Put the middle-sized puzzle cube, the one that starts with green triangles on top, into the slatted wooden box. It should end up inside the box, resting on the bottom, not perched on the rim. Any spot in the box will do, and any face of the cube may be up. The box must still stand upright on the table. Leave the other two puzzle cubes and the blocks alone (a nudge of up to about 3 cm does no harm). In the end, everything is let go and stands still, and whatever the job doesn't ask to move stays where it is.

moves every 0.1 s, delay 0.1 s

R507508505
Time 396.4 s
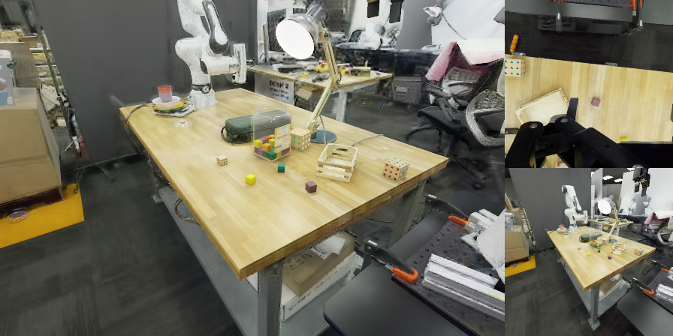C529 R569506410502597477422487439088e626431321

R513516509501500500500
R522527516503501500500
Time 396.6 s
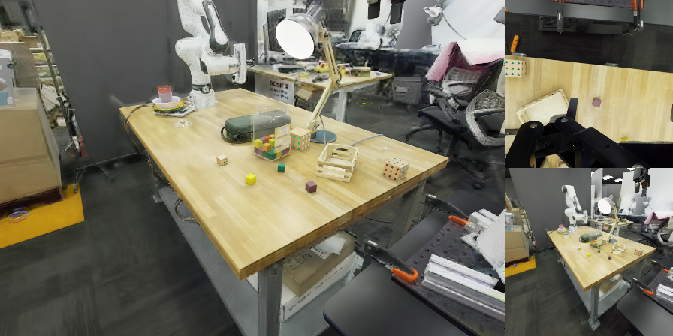C529 R571508411503597477422488439088e626431321

R525531518504501501500
R530539521504501501500
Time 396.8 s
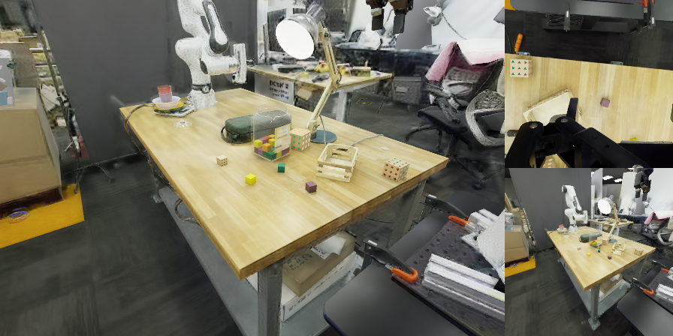C529 R575513414502598479421489440088e626431322

R533544523504501501500
R534548525504501500500
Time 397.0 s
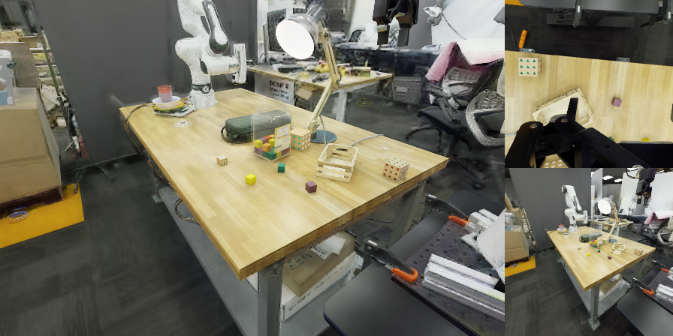C529 R582522419501598481421490440088e626431322

R533548525505501500500
R532548524505501500500
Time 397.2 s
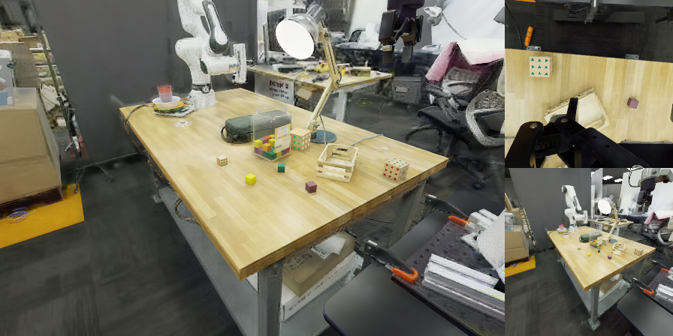C529 R589532424501599484420492441088e625430325

R531550523505501501500
R529552522505501501500
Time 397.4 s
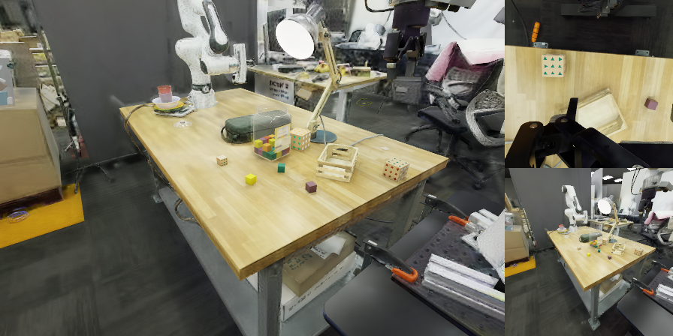C529 R595542428501599487419493441088e623430329

R529553522505501500500
R526554520504501500500
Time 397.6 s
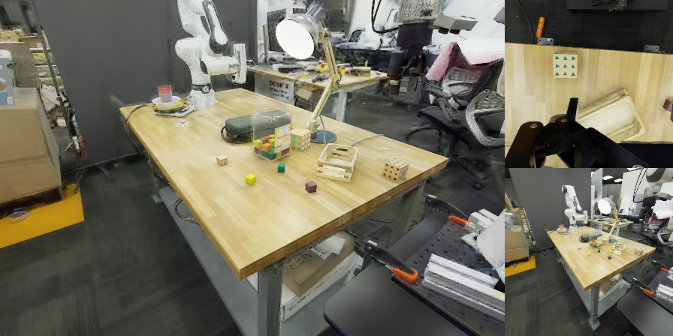C529 R600550432500599490419494442088e622430333

R524555519504501500500
R520557517505501501500
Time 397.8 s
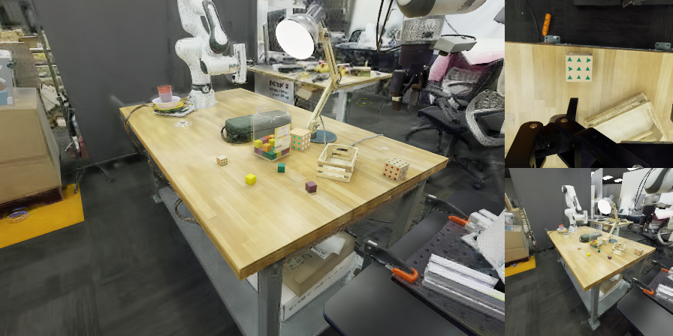C529 R607564436501600493418497442088e617430344

R517558515505501501500
R512552511504501501500
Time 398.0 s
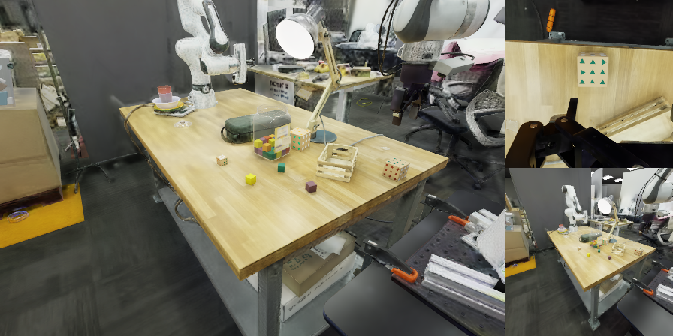C529 R611576439501600496418498443088e613433354

R508546509
R502535506
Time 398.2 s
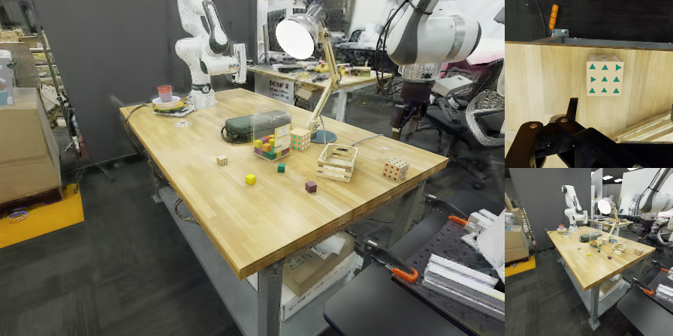C529 R614587441501600498417499444088e608436364

R501529504
R500514503
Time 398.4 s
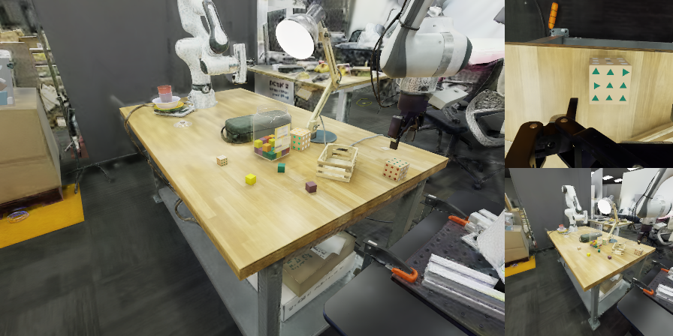C529 R614594442500600498417499444088e605440371

R500503502
R499497501
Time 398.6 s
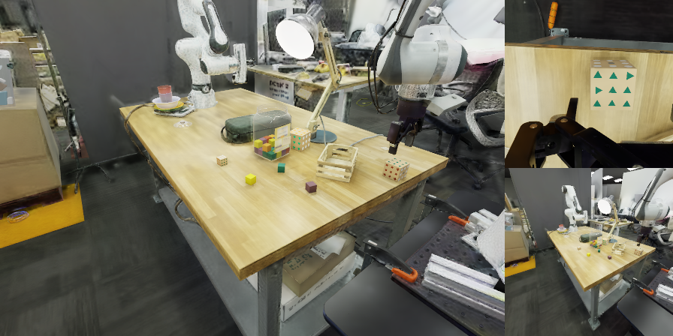C529 R615597442500600498417499444088e604441373

R500498500
hold
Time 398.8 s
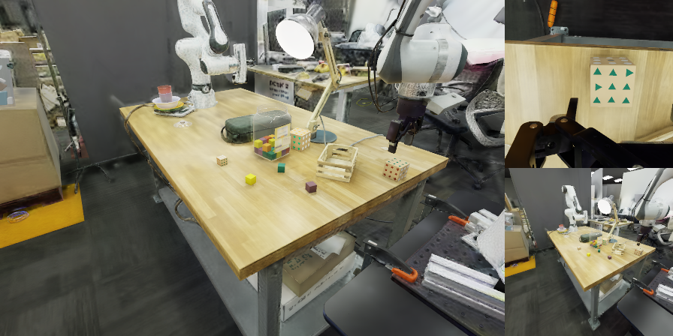C529 R614596442500600499417499444088e604441373

hold
hold
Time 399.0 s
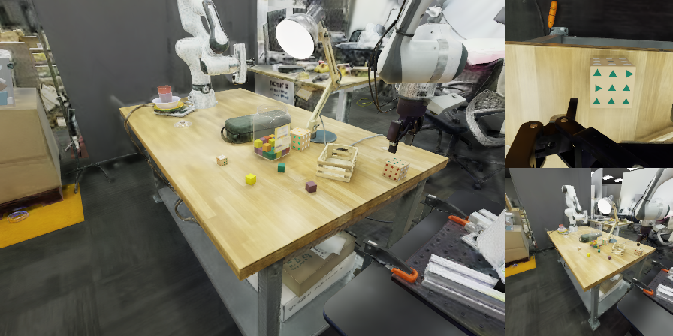C529 R614596442500600499417499444088e604441373

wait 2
R501509501501500500500
R502518501
R502529501
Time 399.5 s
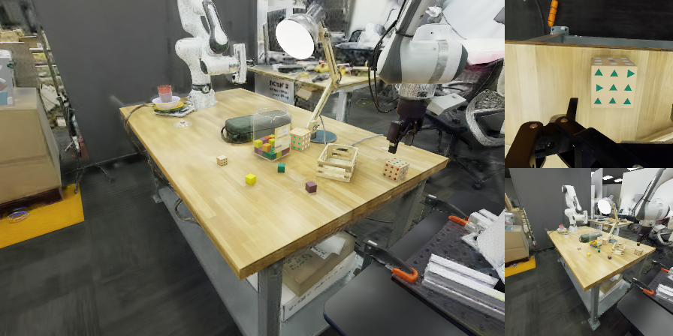C529 R615598442500600499417499444088e604442374

R501532502
R499527503
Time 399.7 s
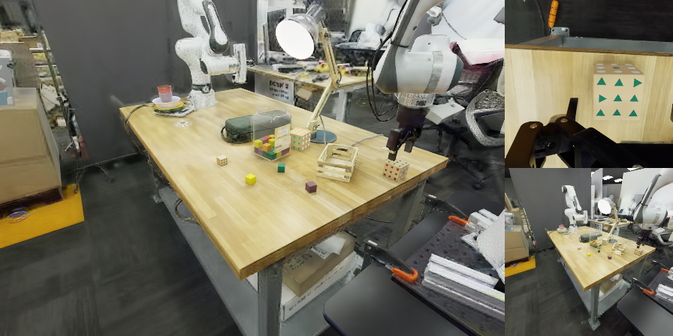C529 R615604442500600499417500444088e604445379

R500523502
R499517501
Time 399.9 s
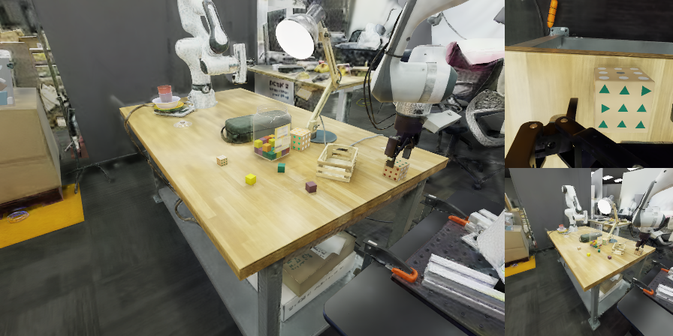C529 R616609442500600499417500444088e604449384

R499514501
R499507501
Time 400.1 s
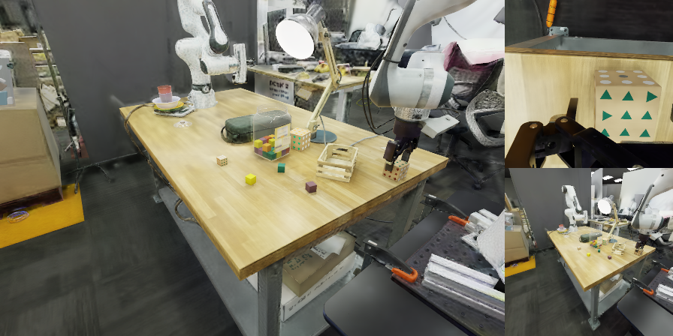C529 R616613443500600499417500444088e604451387

R499502501
hold
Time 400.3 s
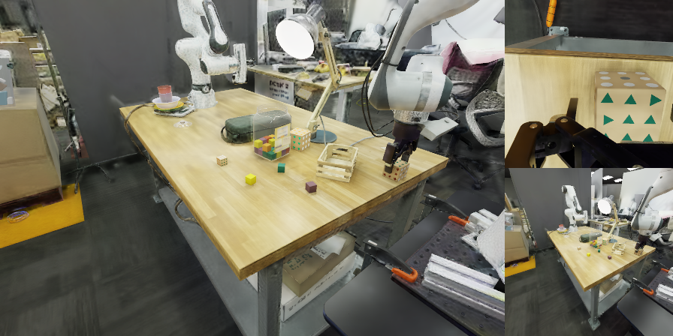C529 R615614443500600500417500444088e604452388

hold
hold
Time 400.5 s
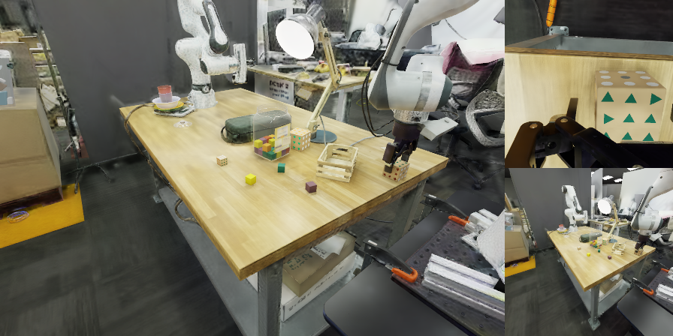C529 R615614443500600500417500444088e604452388

R499500499500500500460
R500500500500500500460
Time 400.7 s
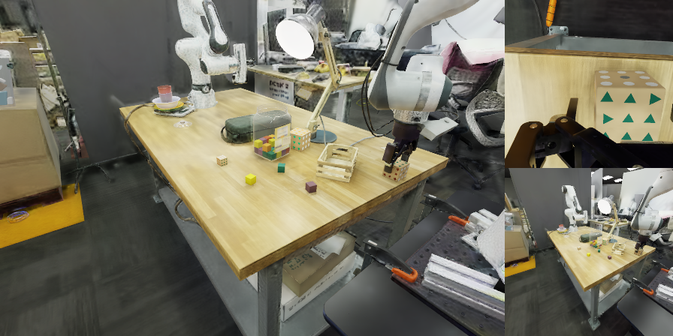C529 R615614443500600500417500444088e604452388

R500500500500500500460
R500500500500500500460
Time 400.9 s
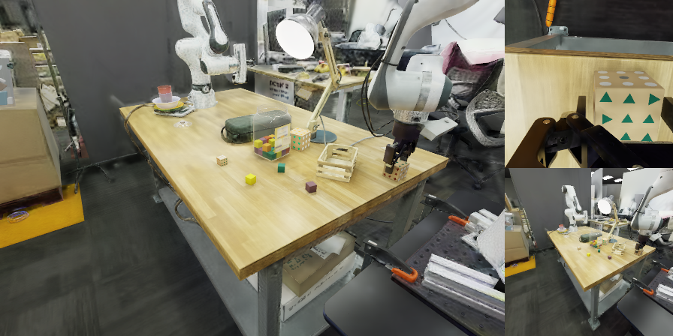C529 R615614443500600500417500444069e604452388

R500500500500500500460
R500500500500500500460
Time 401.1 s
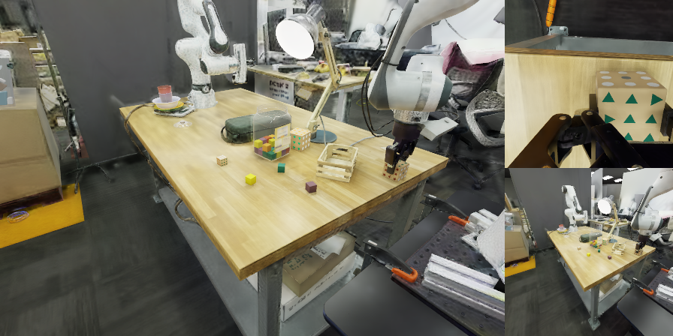C529 R615614443500600500417500444049e604452388

R500489500500500500460
R500479500500500500460
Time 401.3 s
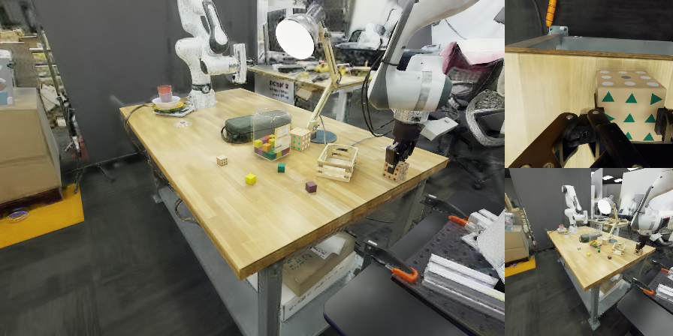C529 R615613443500600500417500444045e604451387

R499463499500499500460
R497456498
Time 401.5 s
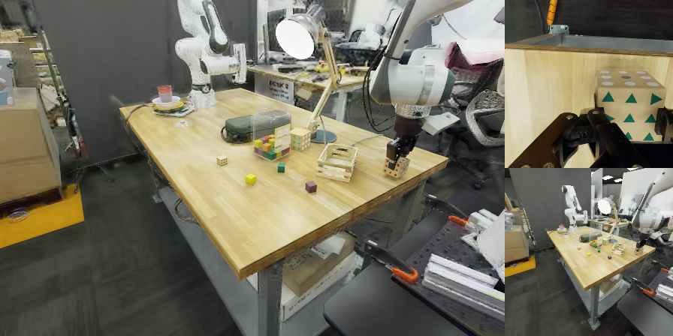C529 R615608443500600500418500443045e604448383

R485453502500493499490
R473452507499486499490
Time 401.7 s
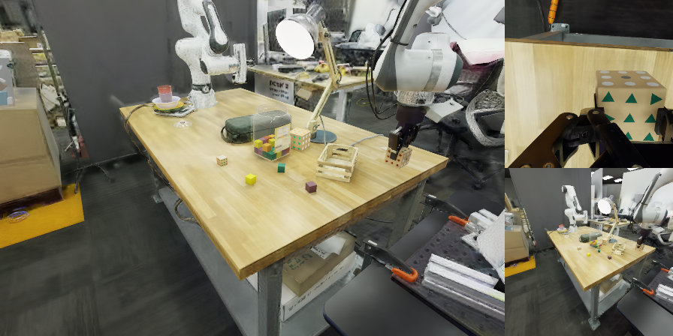C529 R614599443499600501419500441045e604443376

R456470513499484499490
R449486516499485499490
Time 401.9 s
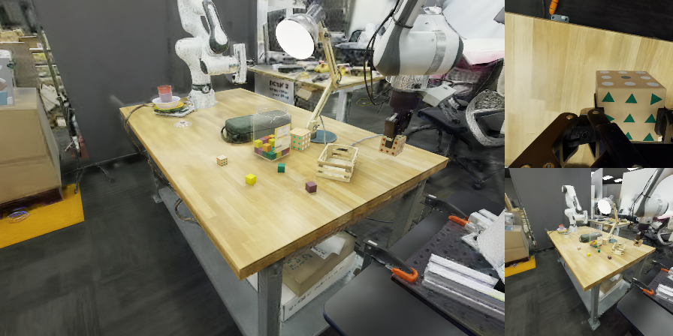C529 R606589445499600500427500432045e604439369

R444503519500485499490
R444506520500484499490
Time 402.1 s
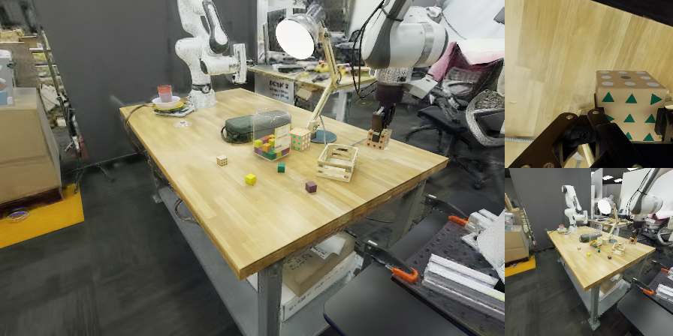C529 R595587449500600500435500424045e601439368

R452506518500486500490
R459507516500488500490
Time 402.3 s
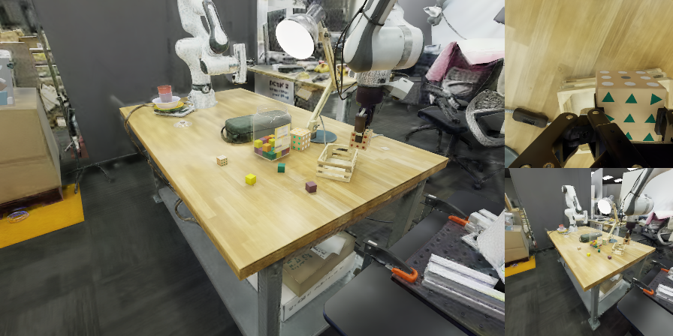C529 R583589452500600500445500417045e597441371

R469508512500491500490
R474507510499494499490
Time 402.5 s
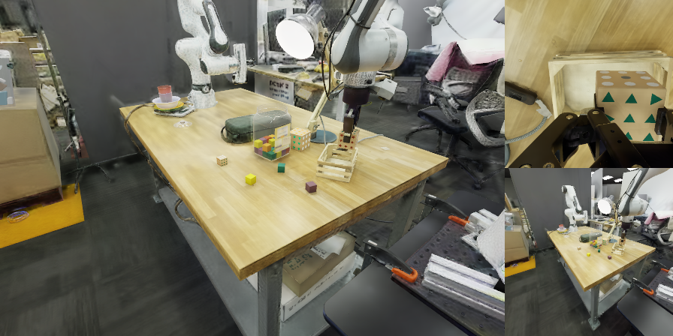C529 R575590455500600500452500412045e594444373

R487503506499497499490
R496500503
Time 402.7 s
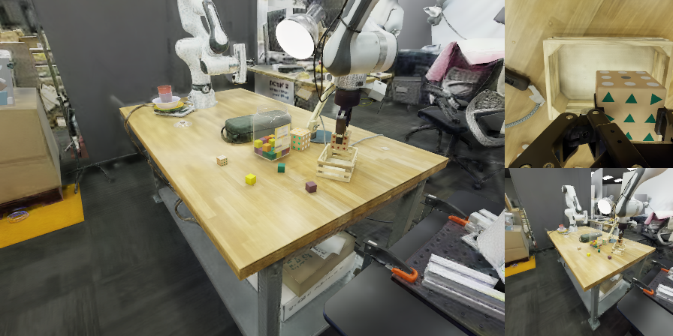C529 R571591456500600500455500411045e592445375

R503500500
R502500500
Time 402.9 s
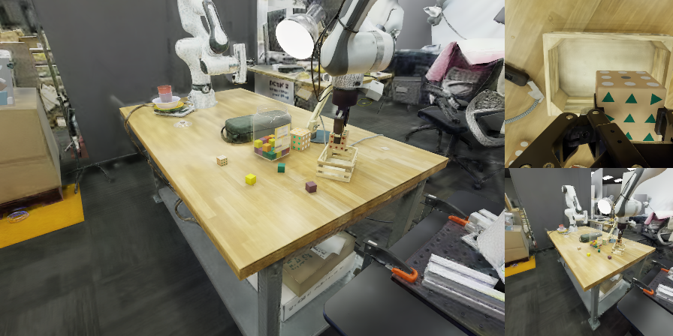C529 R570591457500600499456500410045e592446375

hold
hold
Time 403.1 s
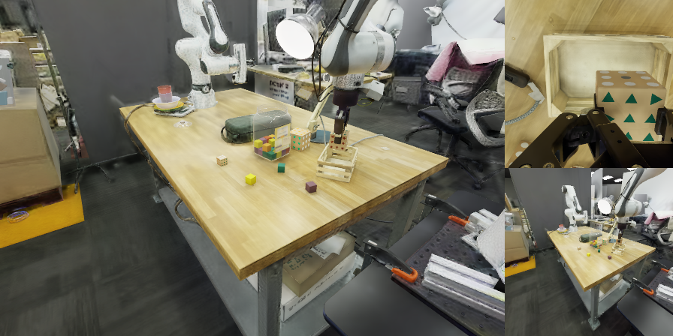C529 R570591457500600499456500410045e592446375

R504509503
R508517505500502500490
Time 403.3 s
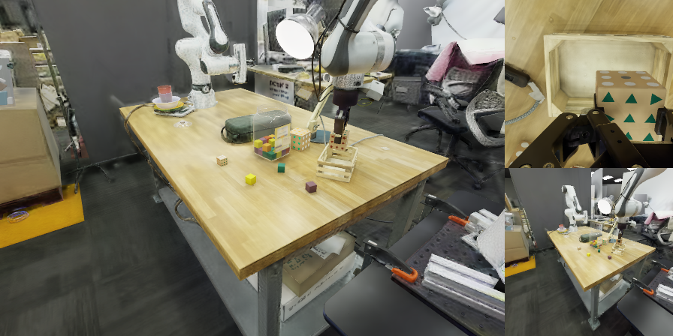C529 R570592457500600500456500410045e592446376

R507529505
R501533504
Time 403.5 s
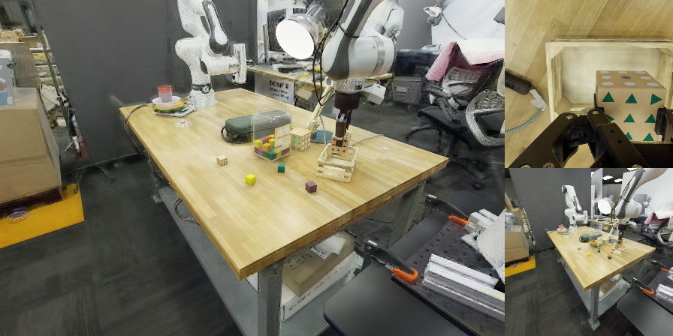C529 R573596458501600499454500411045e591448378

R497531502
R499527502
